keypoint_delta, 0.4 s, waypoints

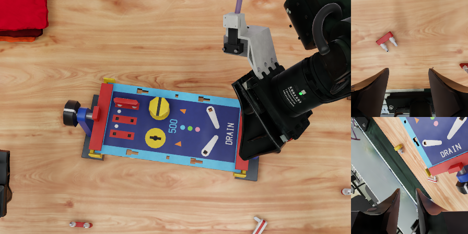R 102 534 93, -60 77 -21, 58 60 55, 24. L -320 654 35, -1 94 34, 99 4 -10, 62. Camera 755, 0 97 24, 100 0 0

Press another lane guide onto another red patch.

R491491520467447487460465467 L486530505468490549464489489
